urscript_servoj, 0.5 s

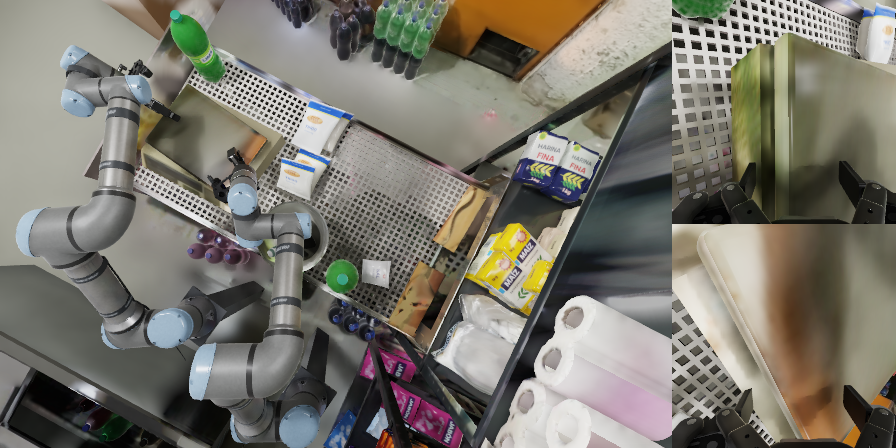R joints 127 -52 82 -154 -79 -116, 557 398 161, 33 49 -81, 30 76 58, 88. L joints 130 -45 57 -83 -123 43, 547 697 157, 15 -59 -80, 0 -80 59, 82. Camera 493 -39 1333, 6 5 -100, 58 -81 -1
servoj([2.2093, -0.9027, 1.4225, -2.6871, -1.3770, -2.0301]) # right
rq_move(0) # right
servoj([2.2715, -0.7929, 0.9977, -1.4512, -2.1440, 0.7475]) # left
rq_move(16) # left

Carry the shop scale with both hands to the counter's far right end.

servoj([2.2115, -0.9267, 1.3959, -2.6511, -1.3667, -2.0305]) # right
servoj([2.2669, -0.8044, 0.9593, -1.3974, -2.1520, 0.7468]) # left
rq_move(17) # left
